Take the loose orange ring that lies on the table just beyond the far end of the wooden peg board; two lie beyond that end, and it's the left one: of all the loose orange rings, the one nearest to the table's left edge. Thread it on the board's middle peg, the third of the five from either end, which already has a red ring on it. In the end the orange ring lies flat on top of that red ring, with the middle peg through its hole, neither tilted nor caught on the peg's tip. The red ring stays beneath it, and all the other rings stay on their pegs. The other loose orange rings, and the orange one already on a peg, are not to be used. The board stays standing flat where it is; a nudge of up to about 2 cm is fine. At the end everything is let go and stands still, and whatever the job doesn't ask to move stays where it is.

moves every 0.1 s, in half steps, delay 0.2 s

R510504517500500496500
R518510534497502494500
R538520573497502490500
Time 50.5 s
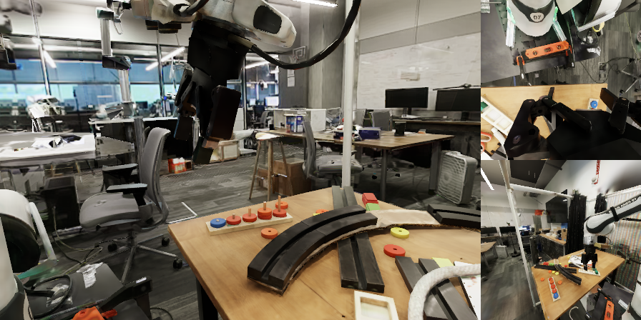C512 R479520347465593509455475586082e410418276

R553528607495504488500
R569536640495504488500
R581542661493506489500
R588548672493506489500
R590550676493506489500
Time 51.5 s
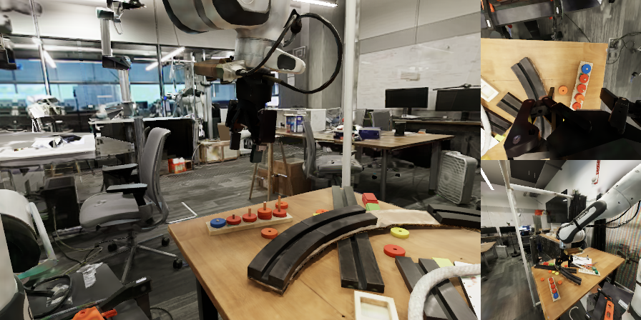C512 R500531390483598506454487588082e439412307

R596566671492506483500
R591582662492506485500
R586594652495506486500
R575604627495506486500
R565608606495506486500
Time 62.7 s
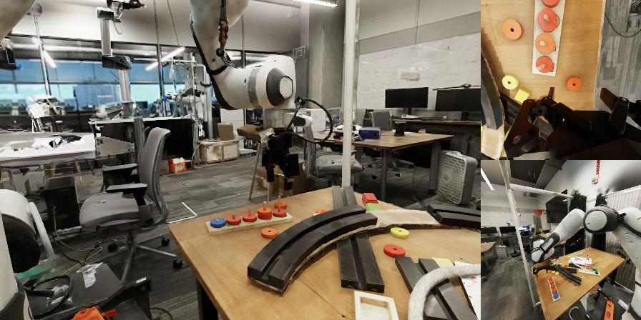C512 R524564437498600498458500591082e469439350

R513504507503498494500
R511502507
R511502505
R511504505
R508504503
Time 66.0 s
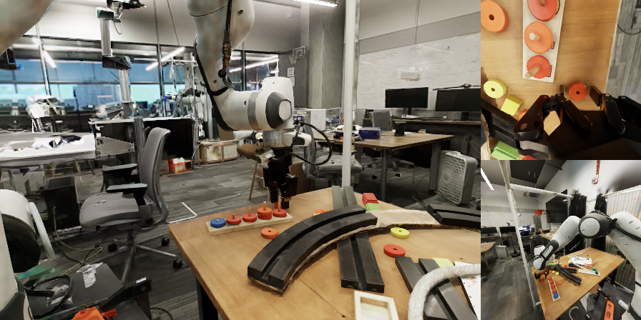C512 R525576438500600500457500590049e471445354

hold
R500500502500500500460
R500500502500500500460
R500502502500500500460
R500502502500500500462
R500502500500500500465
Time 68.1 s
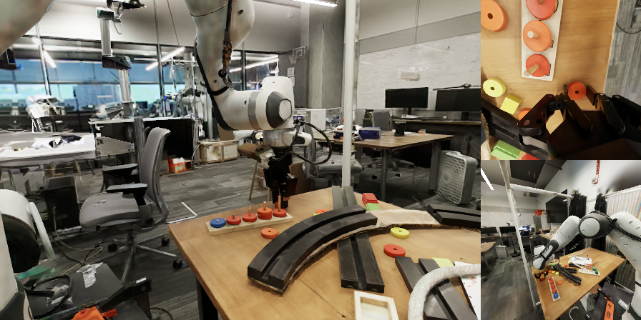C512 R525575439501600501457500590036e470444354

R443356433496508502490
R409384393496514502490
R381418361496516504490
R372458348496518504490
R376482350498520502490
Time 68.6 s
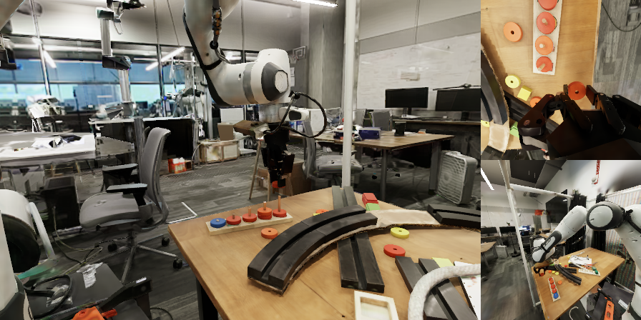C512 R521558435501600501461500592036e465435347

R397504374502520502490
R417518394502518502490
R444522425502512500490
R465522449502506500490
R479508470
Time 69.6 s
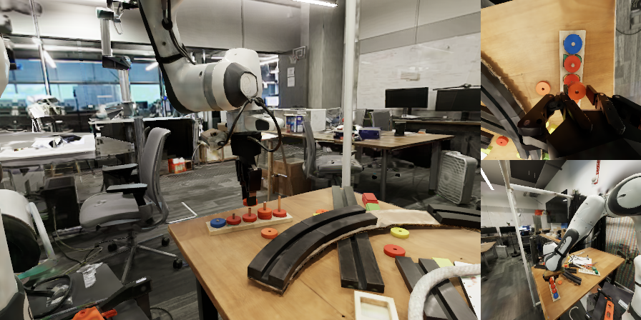C512 R502563413500600499473501596036e455423335

R491486487
R493486489
R495488492
R498494496
hold
hold
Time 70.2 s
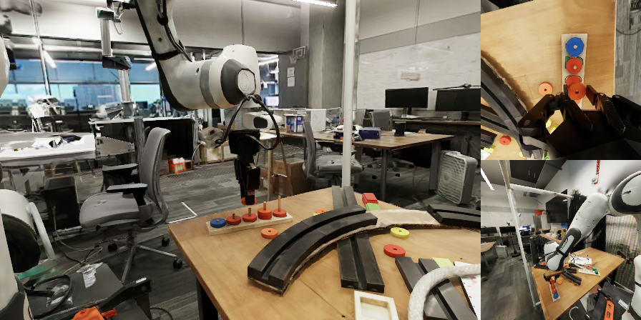C512 R501561411501600499473501596036e454421333

R500504502
R500504504
R500504504
R500504504
R500504504
R500504504
R500504504
R500504504
R502510504
R503516506
R503514506
R505516506
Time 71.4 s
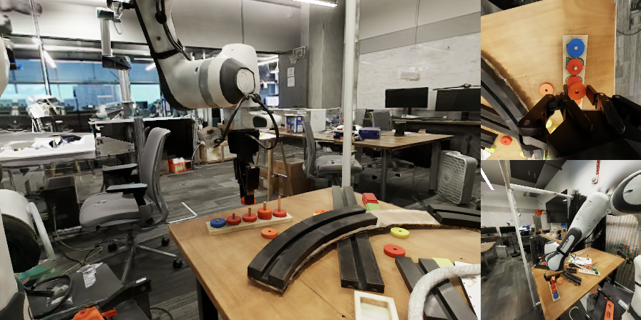C512 R501561411501600499473501596036e454421333

R505518508
R505512508
R505508508
R505504508
R505500508
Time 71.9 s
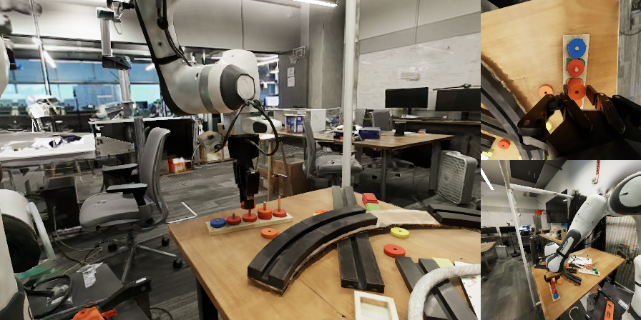C512 R500564411500600499473501596036e455422334

R505500508
R505500506
R504502504
hold
hold
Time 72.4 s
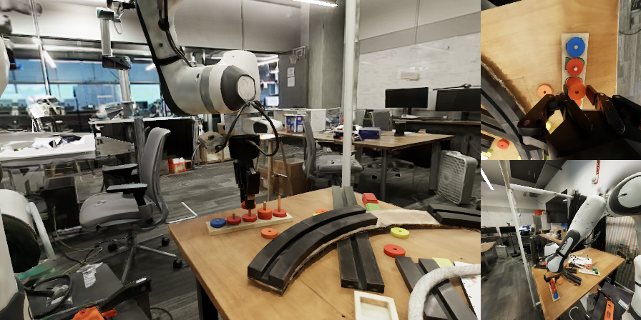C512 R501564411500600500473500596036e455422335

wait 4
R498504498
R498510498
R498516500
R500520500
R500522502
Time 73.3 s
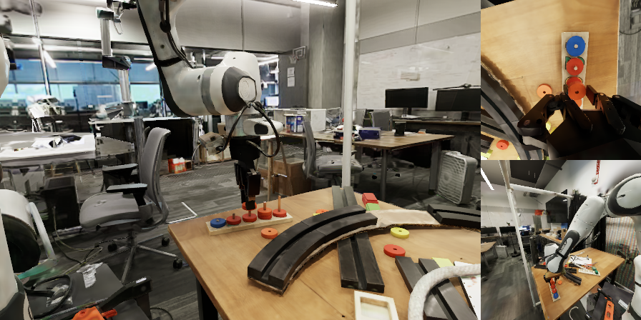C512 R501565411500600499473501596036e456423336

R500522502
R500520502
R502520502
R502514502
R502508502
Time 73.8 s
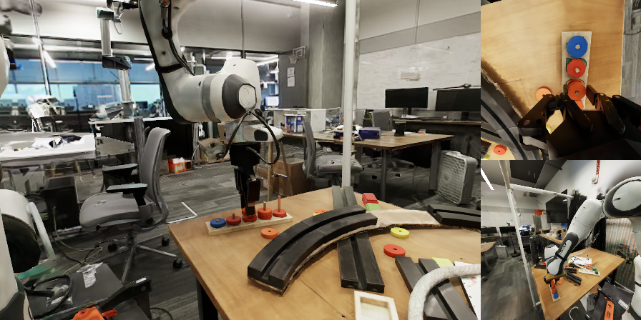C512 R501569411500600499473501596036e457424337

R502504504
hold
hold
hold
hold
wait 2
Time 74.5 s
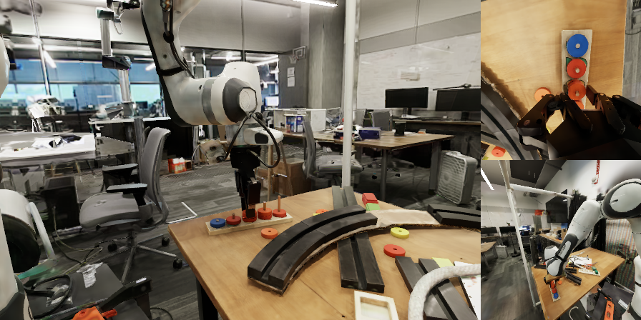C512 R501570412500600499473501596036e457425338

hold
hold
R500500498500500500515
R500500498500500500515
R500500498500500500515
R500500498500500500510
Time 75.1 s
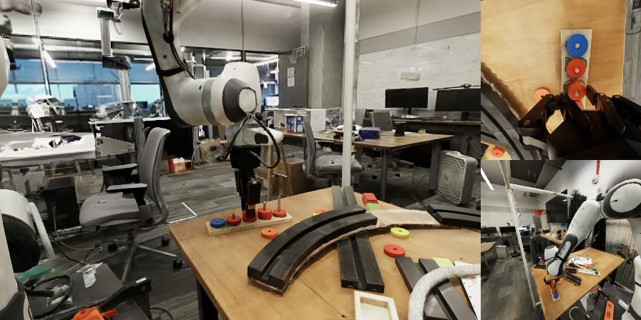C512 R501570412500600500473500596038e457425338

hold
hold
hold
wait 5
R500482500500500500513
R500466500500500500513
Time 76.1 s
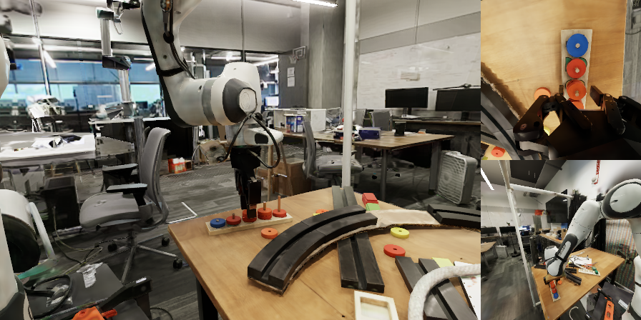C512 R501570412500600500473501596051e457425338

R500430498500500500523
R498398498500500500514
R495382494498500502518
R493380491498500502512
R491400489498500502505
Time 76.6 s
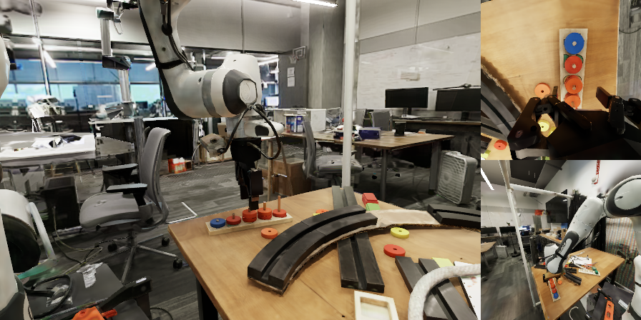C512 R502564413501600501473500596074e455423335

R489422489
R489450489
R489472489
R489484489
R489490491
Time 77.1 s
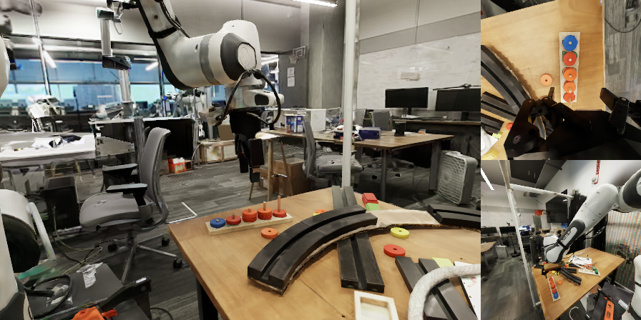C512 R503549413502600501474499596082e451418327

R489490491
R489490491
R491490493
R494490497
R496492498
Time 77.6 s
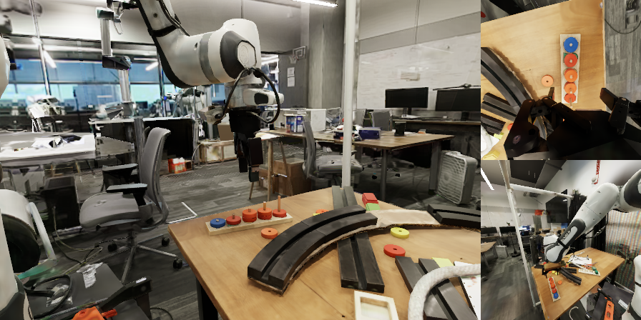C512 R502549412501600500474500597082e450418327

R498496500
hold
hold
hold
hold
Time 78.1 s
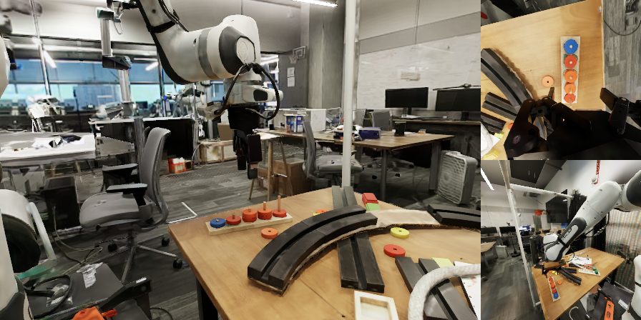C512 R501547412500600500473500596082e450417326

hold
hold
hold
hold
hold
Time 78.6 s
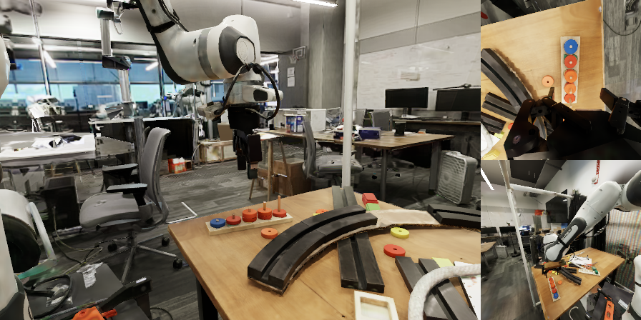C512 R501547412500600500473500596082e450417326

hold
hold
hold
hold
hold
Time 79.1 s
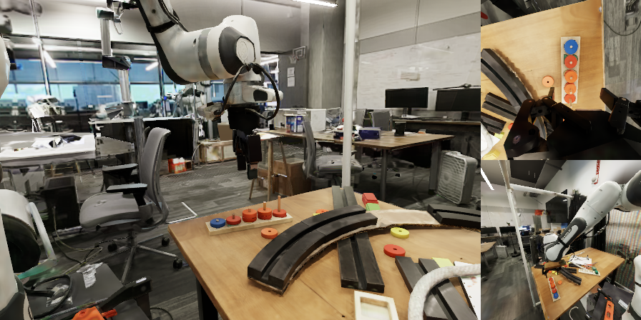C512 R501547412500600500473500596082e450417326

done
